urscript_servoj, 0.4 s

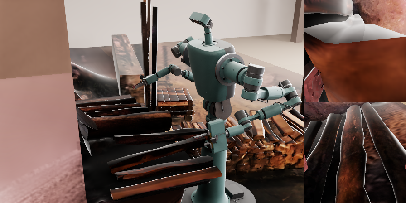R joints 72 -97 73 143 -21 -48 -156, 314 -416 126, 93 0 -37, -11 -95 -29, 86. L joints -21 -106 129 -146 5 -12 -42, 247 341 72, 99 1 -11, 11 -19 98, 36. Camera 961 1676 823, -32 -88 -34, -94 34 0
servoj([1.2614, -1.6949, 1.2749, 2.4935, -0.3727, -0.8292, -2.7245]) # right
rq_move(0) # right
servoj([-0.3696, -1.8447, 2.2501, -2.5448, 0.0855, -0.2121, -0.7384]) # left
rq_move(147) # left

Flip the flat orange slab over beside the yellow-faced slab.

servoj([-0.5223, -1.7115, 2.0885, -2.2825, -0.1169, -0.5035, -0.9401]) # left
rq_move(255) # left
